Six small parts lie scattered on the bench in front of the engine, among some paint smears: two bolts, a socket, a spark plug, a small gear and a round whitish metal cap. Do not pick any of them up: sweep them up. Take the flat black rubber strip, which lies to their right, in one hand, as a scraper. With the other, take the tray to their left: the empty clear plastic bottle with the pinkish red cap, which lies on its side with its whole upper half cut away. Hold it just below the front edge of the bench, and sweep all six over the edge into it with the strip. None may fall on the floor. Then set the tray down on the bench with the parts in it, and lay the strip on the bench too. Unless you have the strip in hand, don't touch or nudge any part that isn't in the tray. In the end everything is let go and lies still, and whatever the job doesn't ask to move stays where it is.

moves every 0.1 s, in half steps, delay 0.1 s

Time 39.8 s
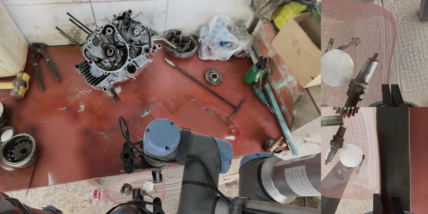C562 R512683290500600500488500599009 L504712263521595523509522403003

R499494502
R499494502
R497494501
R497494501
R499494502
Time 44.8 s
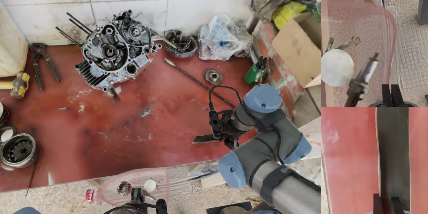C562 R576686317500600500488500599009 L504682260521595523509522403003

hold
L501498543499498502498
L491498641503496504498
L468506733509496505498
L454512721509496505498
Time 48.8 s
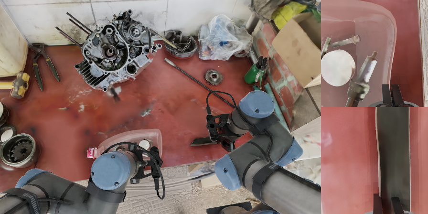C562 R575693317500600500488500599009 L499689296518594528512526404003

R500500500500500500540 L499500497500500500528
R500500500500500500540 L501500498500500500528
R500500500500500500533 L500498500500500500516
R500500500500500500521
R500498500500500500508
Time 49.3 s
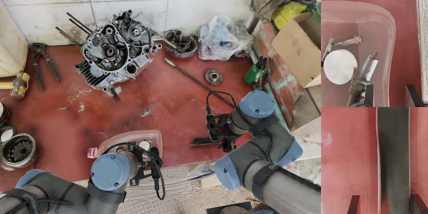C562 R575693317500600500488500599051 L498689296518594528511526404031

R500484500 L497482496
R500470500 L496466491
R498434504 L493426487
R499410502 L489402486
R498386504 L493374492
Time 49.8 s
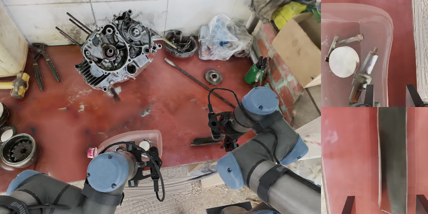C562 R576686317501600500488500599055 L497681294517595527512526404031

R499382502 L496370495
R499384502 L500370500
R500388500 L500376500
R500418500 L500406500
R499440502 L500432500
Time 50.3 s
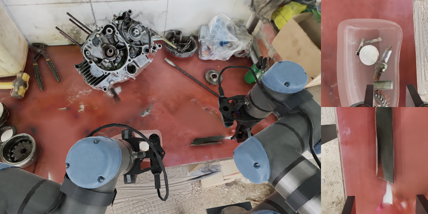C562 R576661317501600500488500599055 L497653293518594528512526404031

R500474500 L500472500
R499486502 L500486500
L500500500
hold
hold
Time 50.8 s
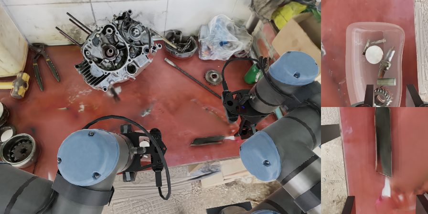C562 R576656317501600500488500599055 L497647293518594528512526404031

hold
hold
hold
hold
hold
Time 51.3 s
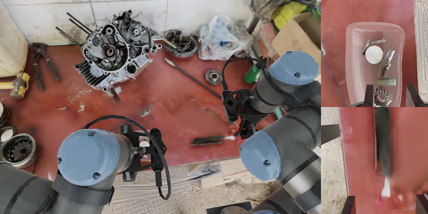C562 R576656318500600500488500599055 L497647293518594528512526404031

hold
hold
hold
hold
hold
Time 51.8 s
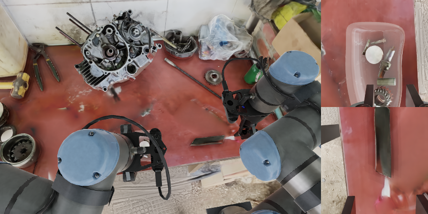C562 R576655318500600500488500599055 L497647293518594528512526404030

done
